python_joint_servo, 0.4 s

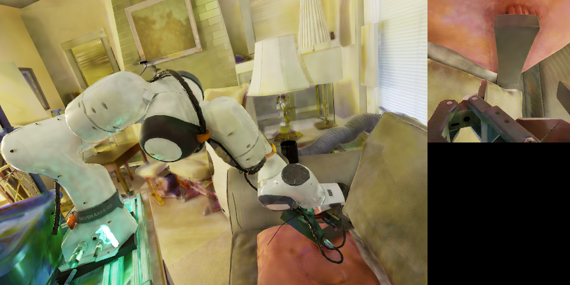R joints -44 76 28 -94 4 183 -53, 667 -170 191, 46 20 -87, -17 98 13, 81. Camera 190 -641 801, 28 90 -33, 90 -37 -24
arm.servo_j([-0.760, 1.333, 0.488, -1.633, 0.076, 3.196, -0.926])
arm.gripper.move(0.081)

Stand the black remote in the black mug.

arm.servo_j([-0.793, 1.359, 0.515, -1.632, 0.053, 3.220, -0.957])
arm.gripper.move(0.080)
